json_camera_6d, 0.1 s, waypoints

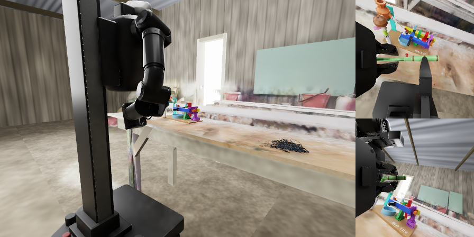R -70 -157 1166, 45 -50 74, 45 84 30, 16. L -129 -108 1244, 45 84 31, -44 51 -74, 21. Camera 258, 0 -98 -18
{"right": {"position": [-0.070, -0.157, 1.166], "rotation": [0.773, -0.196, -0.603, 0.447, 0.843, 0.299], "gripper": 0.016}, "left": {"position": [-0.129, -0.108, 1.244], "rotation": [0.773, -0.201, -0.601, -0.442, 0.510, -0.738], "gripper": 0.021}}

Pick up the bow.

{"right": {"position": [-0.070, -0.157, 1.166], "rotation": [0.775, -0.196, -0.602, 0.447, 0.842, 0.302], "gripper": 0.000}, "left": {"position": [-0.130, -0.107, 1.243], "rotation": [0.771, -0.209, -0.602, -0.444, 0.502, -0.743], "gripper": 0.000}}
